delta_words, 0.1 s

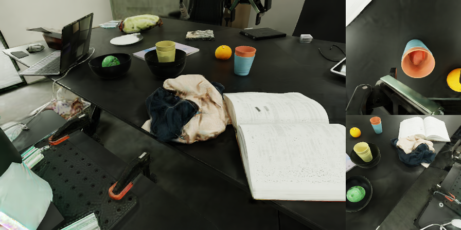R 242 166 756, 10 99 10, -75 1 66, 88. Camera 371, -2 59 81, 100 3 0

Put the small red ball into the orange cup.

done
